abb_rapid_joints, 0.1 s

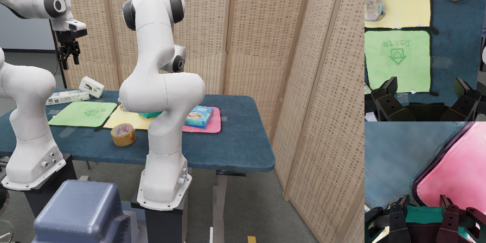R joints 25 38 -17 -108 27 136 -12, 594 -142 23, -11 12 -99, -69 -73 -1, 46. L joints 1 -40 0 -154 1 113 44, 330 260 308, -2 1 -100, -100 -4 2, 85. Camera -664 -423 636, 86 15 -49, 17 -99 0
T_ROB_R: MoveAbsJ [24.9,38.4,-17.3,-108.0,27.5,136.5,-12.4], vmax, fine, tool0;
T_ROB_R: g_MoveTo 45.6;
T_ROB_L: MoveAbsJ [1.0,-39.5,0.4,-153.7,0.7,113.0,44.0], vmax, fine, tool0;
T_ROB_L: g_MoveTo 84.9;

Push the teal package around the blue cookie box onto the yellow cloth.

T_ROB_R: MoveAbsJ [30.0,31.4,-17.1,-119.5,28.5,141.0,-7.8], vmax, fine, tool0;
